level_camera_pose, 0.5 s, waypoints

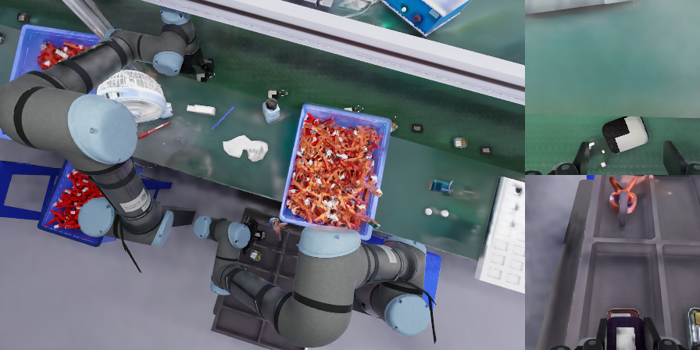R -17 1131 -85, 60 79 -15, -24 0 -97, 35. L -250 961 564, 0 100 0, -97 0 26, 67. Camera 1008, 0 99 15, 100 0 0
R496783229560579485476500403035 L437740391500600500403500526067

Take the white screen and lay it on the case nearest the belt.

R499789228560579486477500403000 L437740391500600500404500526068
